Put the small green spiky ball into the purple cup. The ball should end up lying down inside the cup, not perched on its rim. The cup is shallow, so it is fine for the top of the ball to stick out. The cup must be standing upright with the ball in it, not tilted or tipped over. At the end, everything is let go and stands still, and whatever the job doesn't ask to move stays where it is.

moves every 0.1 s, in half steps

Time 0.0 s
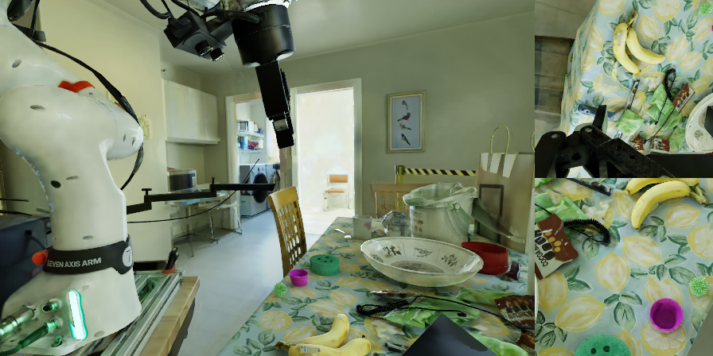C504 R507497352521595522509475596087e377418363

R498518524498500501500
R499534549
R500534551
R502540564498502501500
R502542572497502503500
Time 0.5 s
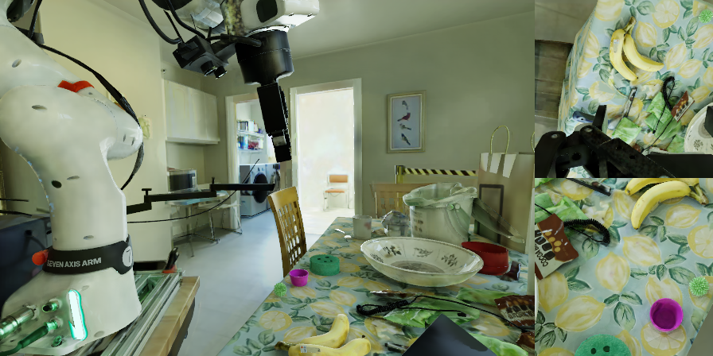C504 R507503359519596520508478597087e377418363

R501548582
R503540568498504501500
R503544568498504501493
R504546573497504503493
R504552581497504503495
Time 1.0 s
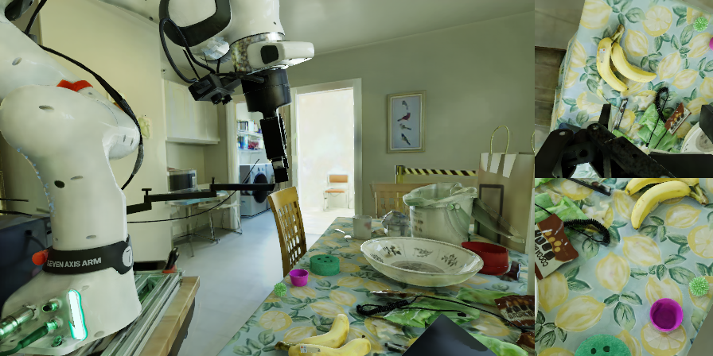C504 R506511371517597517508481598080e379416363

R503544568
R503546568497504503500
R502548570
R502554581497504503500
R503546568
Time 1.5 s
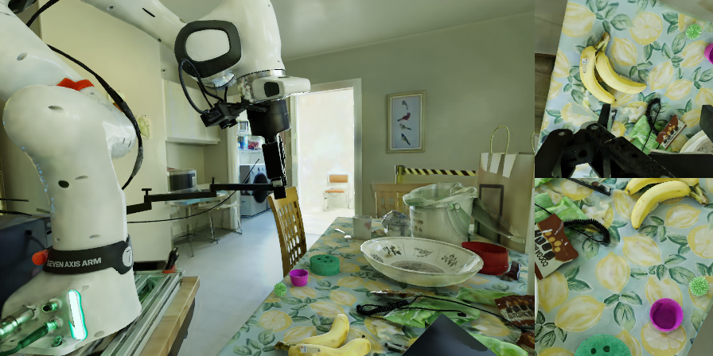C504 R506520384515598515509484598081e386413363

R503550568497502505495
R504552571497502505495
R502558579497504505500
R503550566
R503554568499504506500
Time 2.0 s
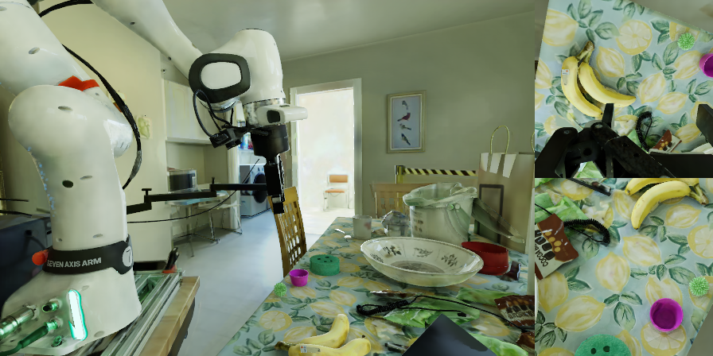C504 R505529395512599511509487599076e397408364

R504556571499504506500
R504560579497504505500
R506550569
R506554569499502506500
R508558572499504506500
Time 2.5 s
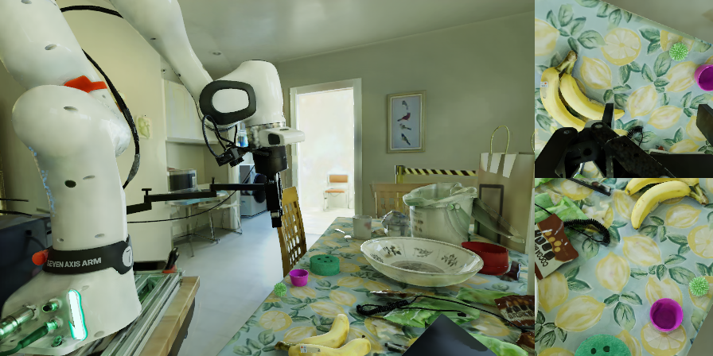C504 R505539406510599508509491599076e410405369

R509566578499504506500
R506556569499504506500
R507562567499502506494
R507566565497502505494
R508574570497502505495
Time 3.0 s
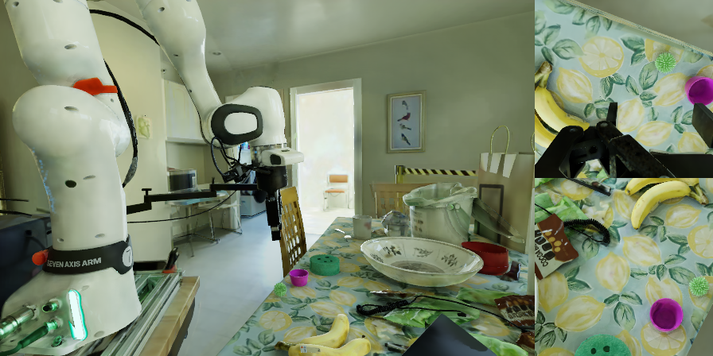C504 R504550417507600507509493599070e426405375

R509564558497502505500
R510570554497504505500
R513576550497504505500
R511582550497504505500
R510574545499504506500
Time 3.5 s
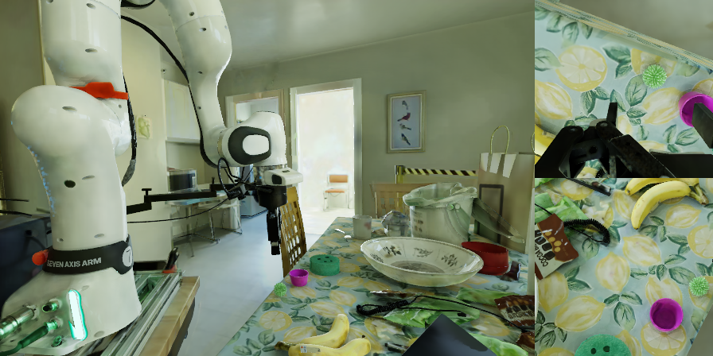C504 R504563426505600503509496600070e444408380

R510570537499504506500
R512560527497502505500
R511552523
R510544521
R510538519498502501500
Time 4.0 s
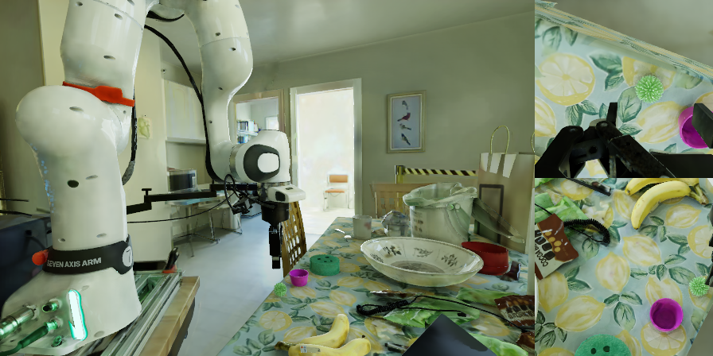C504 R504573429501600502509498600070e457414384

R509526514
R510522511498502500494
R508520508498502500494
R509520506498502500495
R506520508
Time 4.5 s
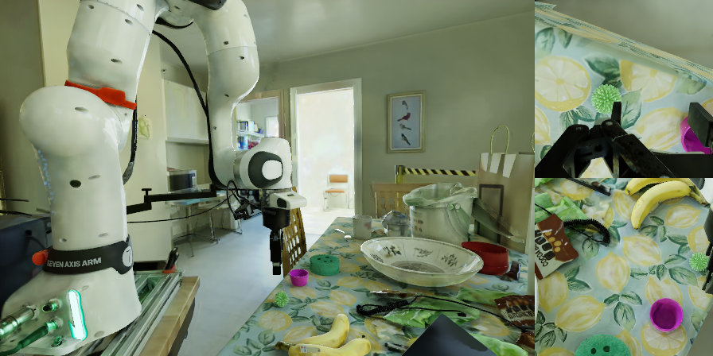C504 R504577430499600501509499600063e461416386

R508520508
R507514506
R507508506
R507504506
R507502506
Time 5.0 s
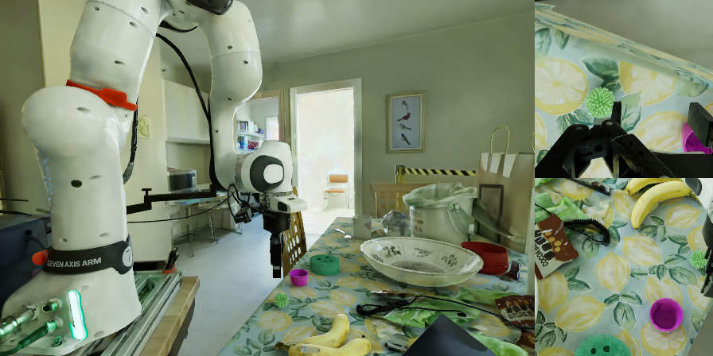C504 R504579430499600501509499600063e463418387

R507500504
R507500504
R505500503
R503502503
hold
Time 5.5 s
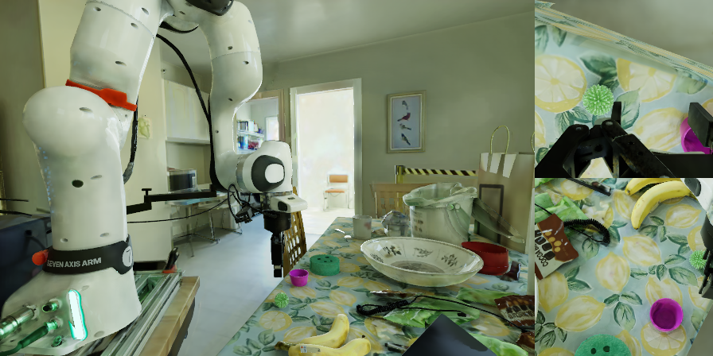C504 R505579431500600500509500600063e463418388

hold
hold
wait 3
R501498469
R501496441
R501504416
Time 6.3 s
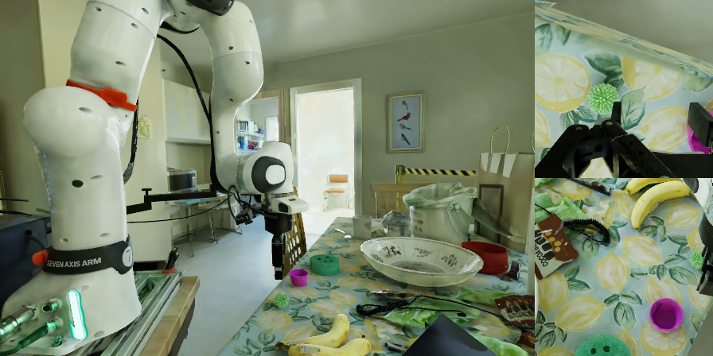C504 R506580428500600500511500599063e463418387

R497510407
R495508425
R491518449
R490528471
R491532484
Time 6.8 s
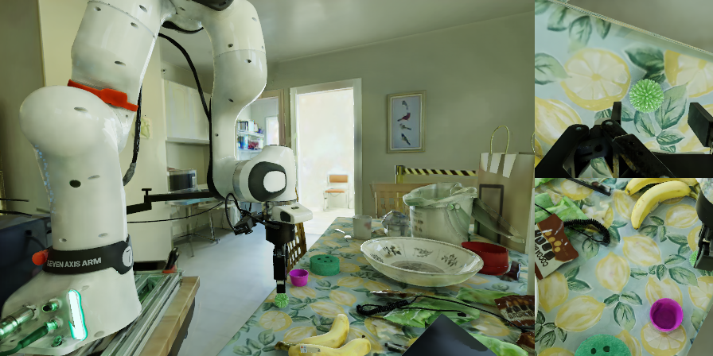C504 R506583417501600500512500599063e466419385

R492536492
R493532496
R499528498
R500524498
R502520499
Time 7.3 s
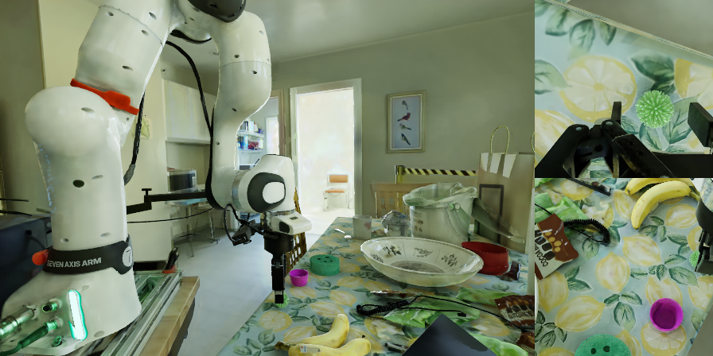C504 R505588416500600500510500599063e470423388

R502518500
R502520500
R502518500
R502514500
R502508500
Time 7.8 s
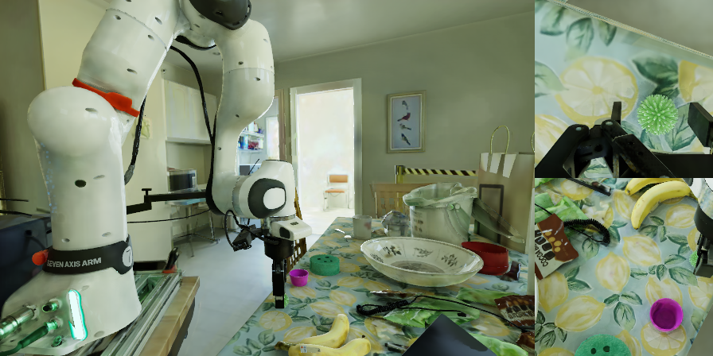C504 R505591416500600500510500600063e472425390

hold
hold
hold
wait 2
R500500500500500500460
R500500500500500500460
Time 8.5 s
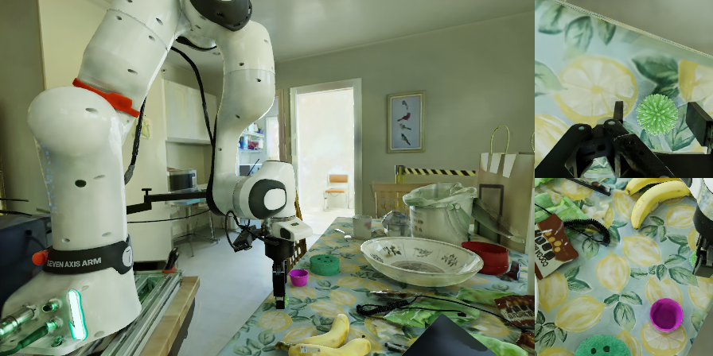C504 R505591416500600500510500600055e472425390

R500500500500500500460
R500500500500500500460
R498500500500500500460
R498500500500500500470
R498500500500500500473
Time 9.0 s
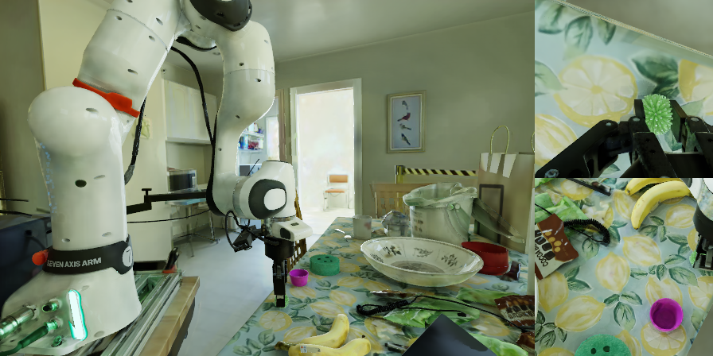C504 R505592416500600500510500600027e471425390

R498500500500500500473
R498500500500500500473
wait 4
R498476500
R500450500
R504408509
R507368514
R517374531
R523394542
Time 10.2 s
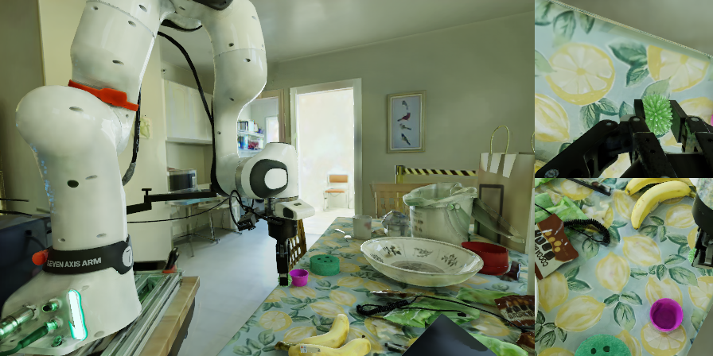C504 R508578422501600502511498599027e465418384

R525426553496498501490
R528460566495498503490
R536484576497498505490
R538498577497500505490
R528506566497502505490
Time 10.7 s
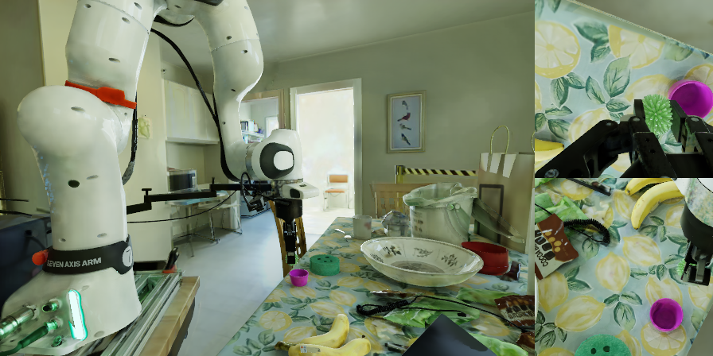C504 R514571434503600501508499600027e461416386

R523514559499504506490
R519516550497504505490
R519516541497504505490
R519514535497504505490
R518512529497502505490
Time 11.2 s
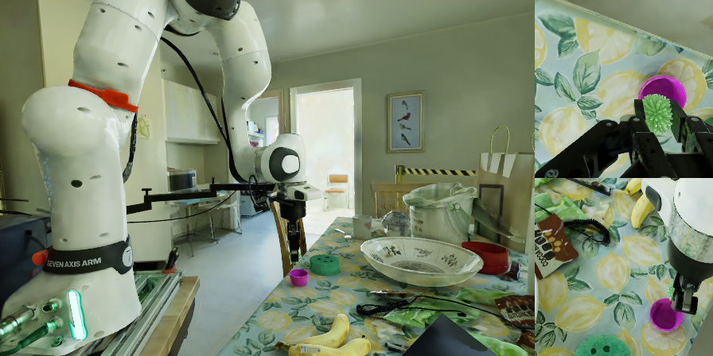C504 R517574443502600502508498600027e465420389

R514508518497502503490
R513508515495502503490
R509508512495504503490
R509510514495504503490
R511510515
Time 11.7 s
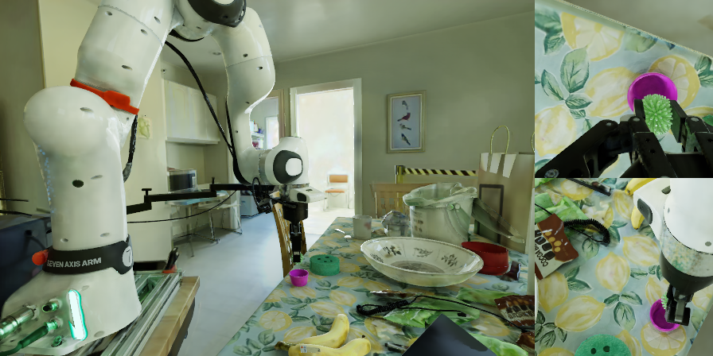C504 R519575446501600502509498600027e467422391

R510508511
R509506506
R506502501
R504500499
R504498499
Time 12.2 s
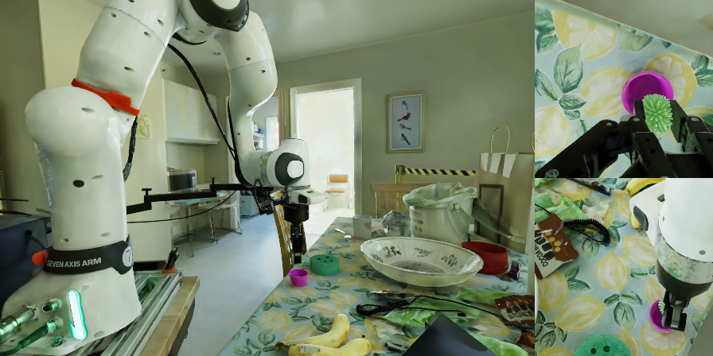C504 R520577447501600502509498600027e468423392

R502498499
hold
hold
hold
hold
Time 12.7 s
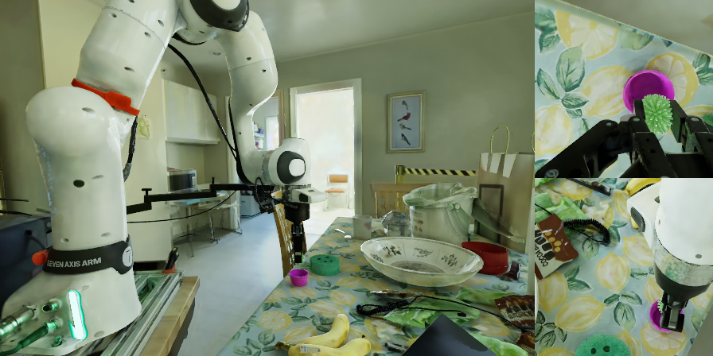C504 R520576447500600500510500599027e469424393

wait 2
R500512500
R500522498
R500530500
R500530502
R501528504
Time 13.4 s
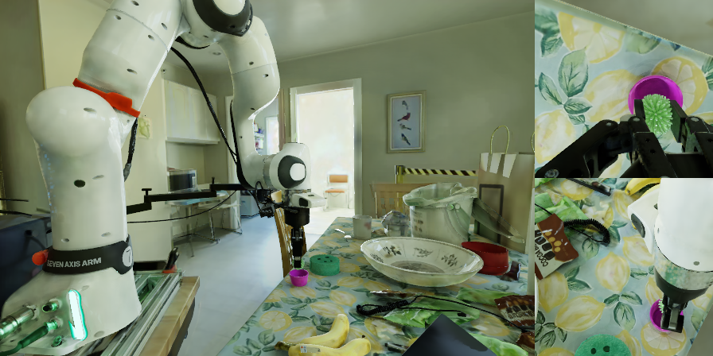C504 R519580446499600498510502599027e470425394

R503524507
R504522507
R504514507
R504514509
R504512509
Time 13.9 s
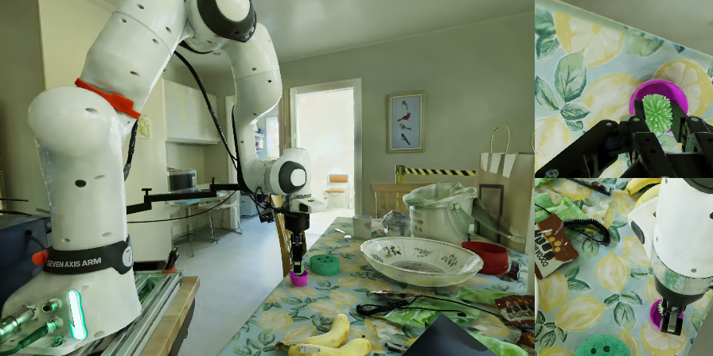C504 R519583446499600498510502599027e472427395

R504510507
R504506507
R504504507
R504502507
R504502507
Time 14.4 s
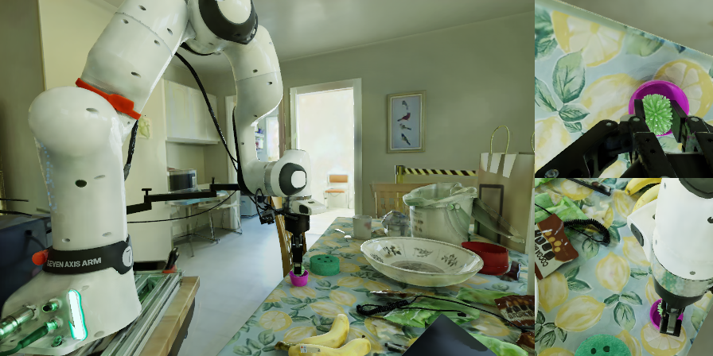C504 R519584446499600498510502599027e473428396

R504500507
R501502504
hold
hold
hold
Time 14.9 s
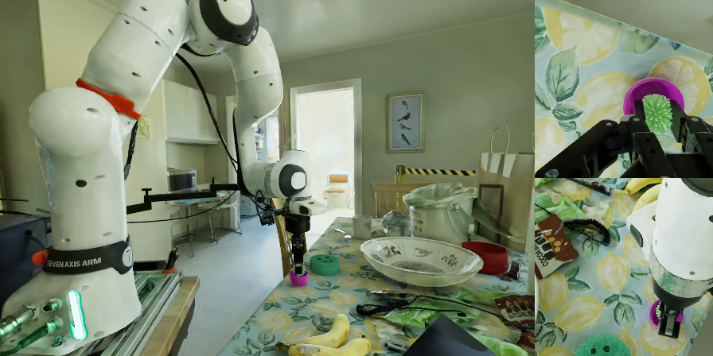C504 R520585447500600500510500599027e473429396

R497498497
R497498497
R497498497
R499496498
hold
R500496500
R500496500
R500496500500500500517
R500496500500500500518
R500496500500500500517
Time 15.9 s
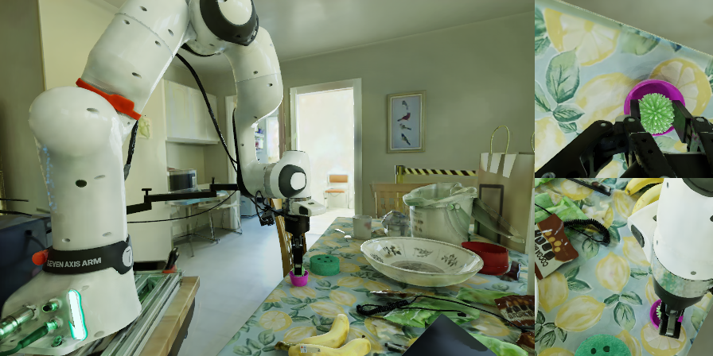C504 R520585447500600500510500599038e473429396

R500496500500500500510
hold
hold
hold
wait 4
R498474500
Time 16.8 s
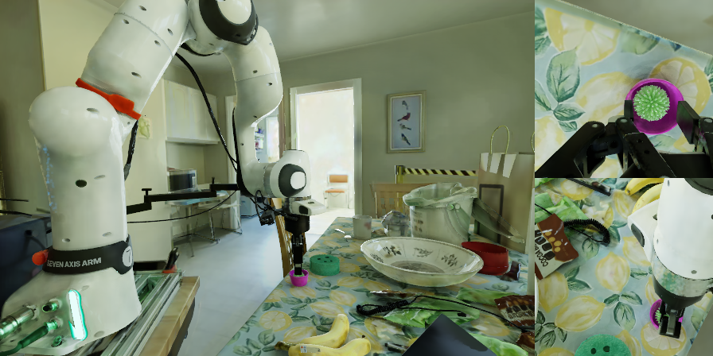C504 R520584447500600500510500599044e472427395

R498448500
R499404498500500500540
R497370495500500502540
R494392492500498502540
R492428490499496504531
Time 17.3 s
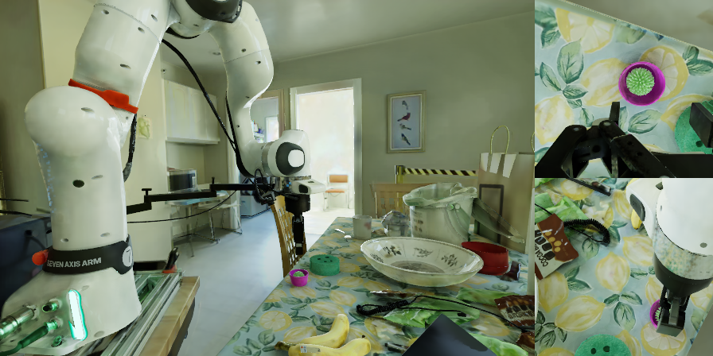C504 R521569448502600500512500599071e465420391

R488470489499496504522
R490496491499496506512
R493506494501496506500
R497506497501496506500
hold
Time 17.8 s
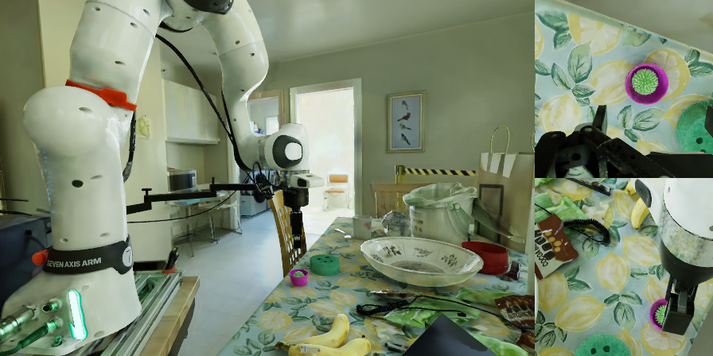C504 R520566446501600500510500599088e462418389

hold
R501502504
R503502507
R503502505
R505502505
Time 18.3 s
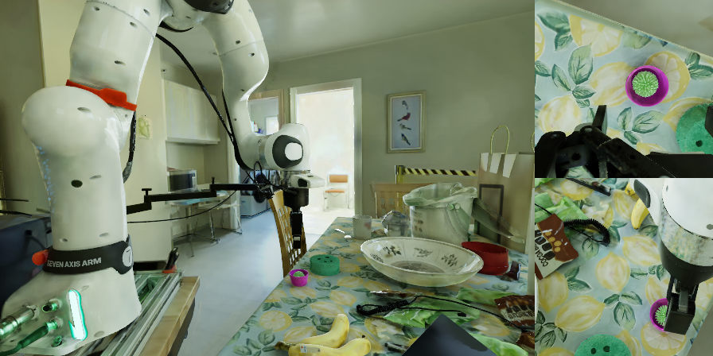C504 R519566446500600500509500600088e462418389

R505502503
R503502503
hold
hold
hold
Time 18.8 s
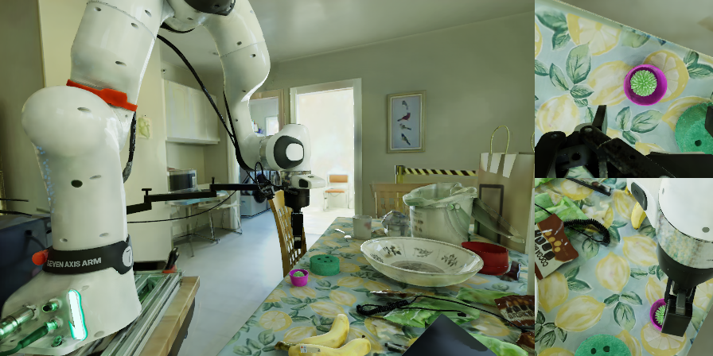C504 R520566447499600500510500600088e462418389

hold
hold
hold
hold
hold
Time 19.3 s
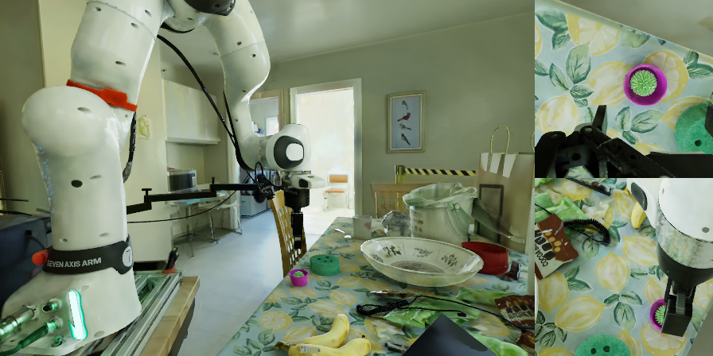C504 R520566447499600500510500600088e462418389

hold
hold
hold
hold
hold
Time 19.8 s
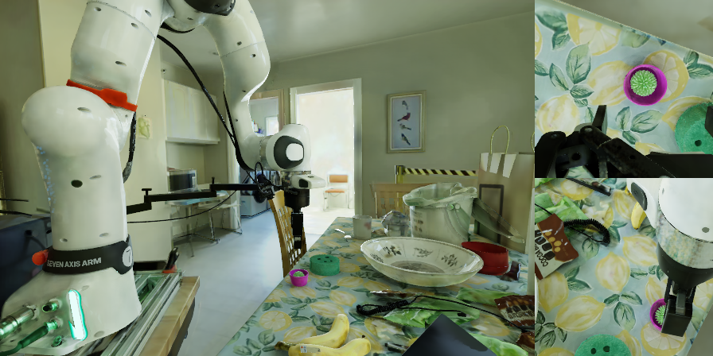C504 R520566447499600500510500600088e462418389

done
